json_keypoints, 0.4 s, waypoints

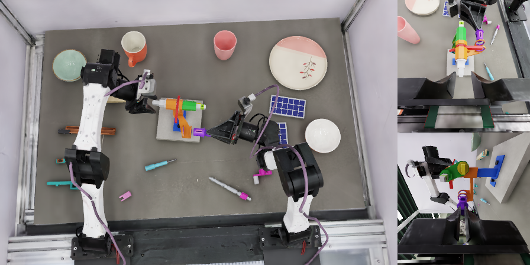R 339 -64 131, 37 93 0, -1 1 -100, 9. L 422 112 183, -14 -84 -52, -99 12 7, 40. Camera -14 -11 1441, 26 -1 -97, -5 -100 0
{"right": {"points": [294.9, -175.3, 130.8, 338.9, -63.7, 145.4, 338.5, -63.5, 116.7]}, "left": {"points": [439.3, 212.3, 246.4, 392.2, 115.4, 185.7, 451.6, 107.9, 181.3]}}

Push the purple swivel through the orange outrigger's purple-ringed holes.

{"right": {"points": [294.9, -175.3, 130.8, 338.9, -63.6, 141.0, 338.6, -63.5, 121.0]}, "left": {"points": [442.8, 211.4, 244.3, 397.1, 114.1, 183.2, 456.0, 106.5, 180.2]}}
